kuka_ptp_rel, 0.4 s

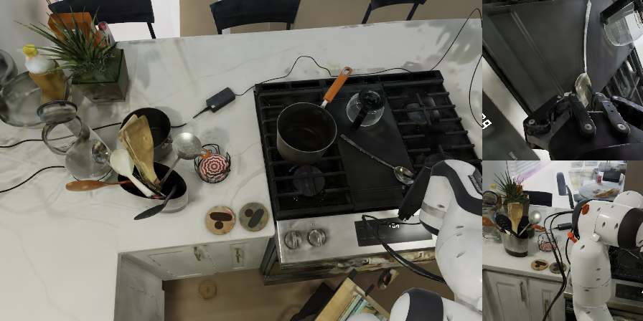R joints -105 -7 32 -143 82 150 17, 207 -517 63, 57 -38 -73, 17 -81 56, 24. Camera 298 162 1031, 32 -33 -89, -72 -69 0

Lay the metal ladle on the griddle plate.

PTP_REL {A1 -1.55, A2 -8.92, A3 -3.08, A4 -2.31, A5 -6.09, A6 -7.59, A7 6.18}
GRIP(24.0)
